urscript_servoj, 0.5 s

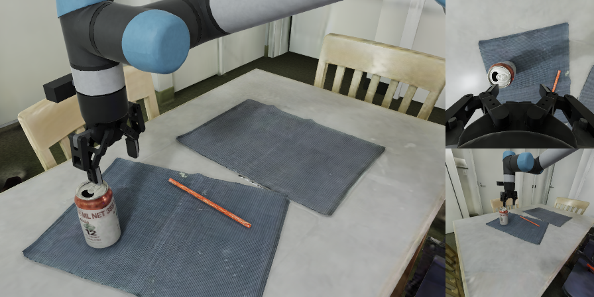R joints -174 -57 80 -113 -90 -4, 676 200 150, 0 0 -100, 17 -98 0, 85. Camera 174 501 556, 54 -64 -55, -76 -65 0
servoj([-3.0447, -0.9942, 1.4025, -1.9784, -1.5686, -0.0767])
rq_move(1)

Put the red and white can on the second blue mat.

servoj([-2.9835, -0.9346, 1.3235, -1.9615, -1.5688, 0.0864])
rq_move(0)
